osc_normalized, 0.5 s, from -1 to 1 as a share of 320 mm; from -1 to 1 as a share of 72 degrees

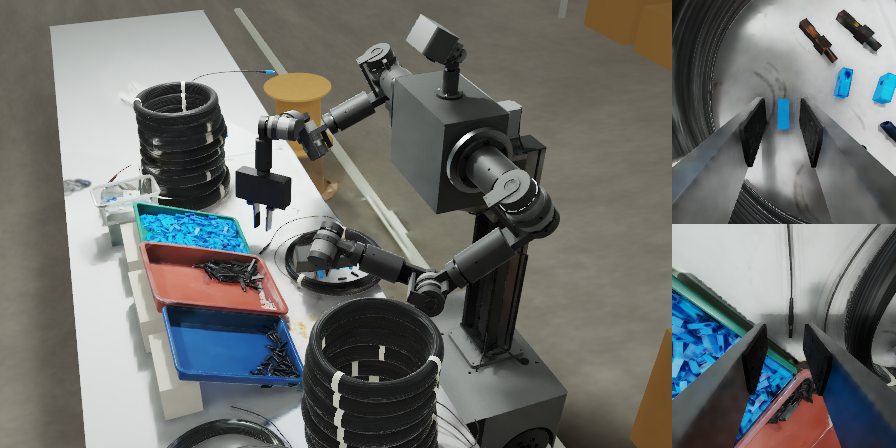R 438 -232 82, 9 8 -99, -71 71 0, 29. L 327 -44 17, -8 -53 -84, -99 16 -1, 28. Camera 830 1476 1274, -28 -78 -56, -94 34 0

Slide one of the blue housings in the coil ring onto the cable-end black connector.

[0.000, 0.000, 0.000, 0.000, 0.000, 0.000, 0.31, -0.002, -0.001, 0.008, -0.001, 0.000, -0.002, 1.00]
